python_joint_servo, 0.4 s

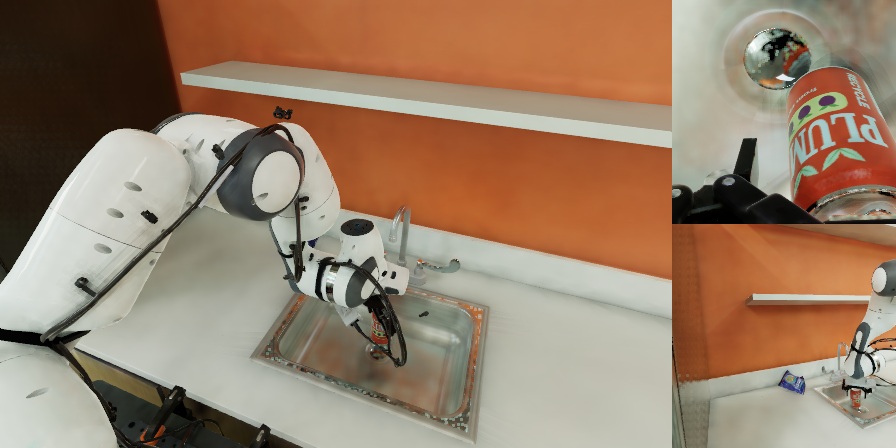R joints -13 47 -6 -112 -10 172 33, 605 -217 -52, 18 -16 -97, 67 74 0, 88. Camera -71 -377 731, 76 32 -56, 39 -92 0
arm.servo_j([-0.234, 0.823, -0.112, -1.962, -0.183, 3.009, 0.578])
arm.gripper.move(0.088)

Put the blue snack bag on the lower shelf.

arm.servo_j([-0.242, 0.805, -0.104, -1.971, -0.180, 3.006, 0.572])
arm.gripper.move(0.087)
